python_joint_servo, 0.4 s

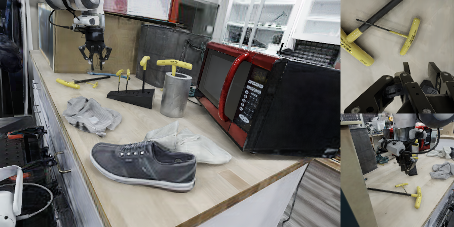R joints 5 6 28 -130 -14 135 139, 455 271 95, 7 -8 -99, 99 -13 8, 33. Camera 141 -653 306, 60 71 -37, 79 -59 17
arm.servo_j([0.088, 0.113, 0.490, -2.270, -0.244, 2.360, 2.432])
arm.gripper.move(0.033)

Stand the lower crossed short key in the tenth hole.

arm.servo_j([0.089, 0.153, 0.462, -2.256, -0.114, 2.376, 2.764])
